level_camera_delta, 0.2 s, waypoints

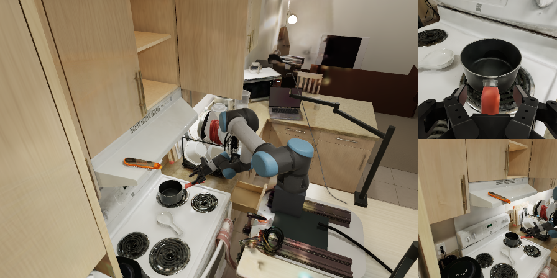R -117 1252 1392, -82 52 -23, -27 0 96, 68. Camera 1392, 0 55 83, 100 0 0

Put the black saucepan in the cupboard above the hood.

R481530496501502496494
